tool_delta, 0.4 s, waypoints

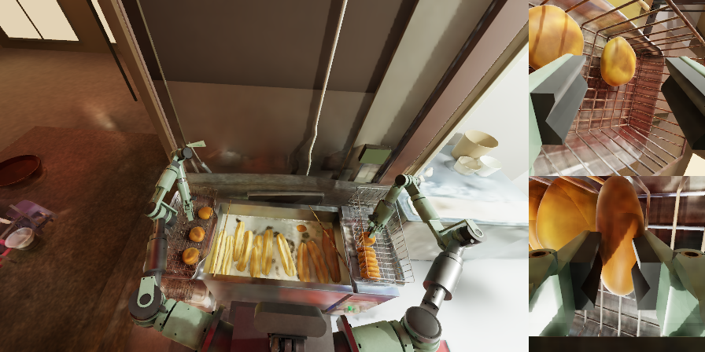R 595 1036 501, -22 90 -39, 6 41 91, 18. L -367 990 561, 22 71 -67, 24 -71 -67, 47. Camera 1357, 2 75 66, 100 -2 0

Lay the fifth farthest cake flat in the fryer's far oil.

R511446383490519497494 L500500500500500500501
